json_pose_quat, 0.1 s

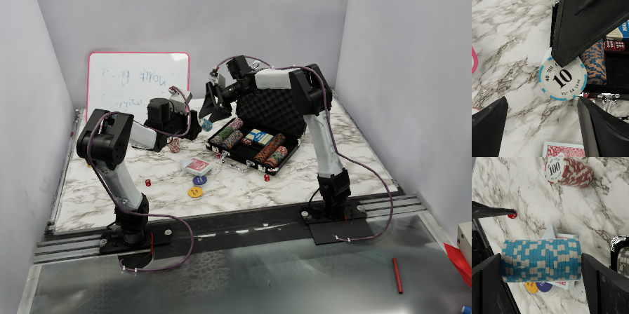R 390 45 155, 14 86 -49, 51 -49 -71, 67. L 346 101 152, 76 -62 -21, -63 -78 1, 61. Camera -797 143 928, 77 -13 -63, -17 -99 0
{"right": {"position": [0.390, 0.045, 0.155], "rotation": [0.468, -0.840, -0.195, -0.194], "gripper": 0.067}, "left": {"position": [0.346, 0.101, 0.152], "rotation": [0.215, 0.735, -0.255, 0.590], "gripper": 0.061}}

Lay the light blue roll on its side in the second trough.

{"right": {"position": [0.408, 0.015, 0.165], "rotation": [0.432, -0.841, -0.223, -0.238], "gripper": 0.026}, "left": {"position": [0.356, 0.121, 0.133], "rotation": [0.175, 0.811, -0.237, 0.505], "gripper": 0.062}}
